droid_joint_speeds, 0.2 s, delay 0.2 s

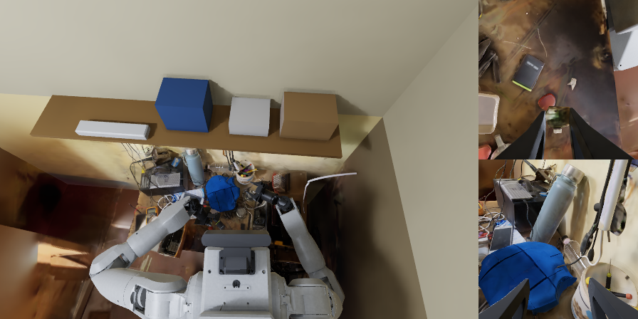R joints 6 -27 15 115 -6 -16 40, 496 -48 274, 50 82 -27, 87 -47 18, 51. L joints 15 57 -47 -114 -9 27 75, 335 171 136, -26 -36 -90, -95 25 17, 21. Camera 56 -22 1477, 45 2 -89, 1 -100 -2

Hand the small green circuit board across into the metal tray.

[0.37, -0.06, 0.06, 0.11, 0.40, 0.66, -0.36, 0.43, -0.05, -0.15, 0.17, 0.13, 0.44, 0.00, 0.06, 1.00]
